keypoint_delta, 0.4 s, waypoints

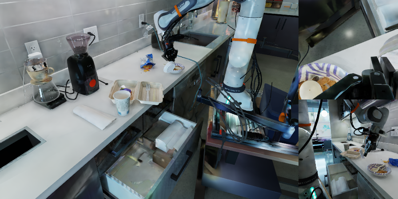R 164 524 1231, 30 91 -27, -82 10 -57, 3. Camera 630, 0 56 83, 100 0 0

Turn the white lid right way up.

R398561525582426465598423460
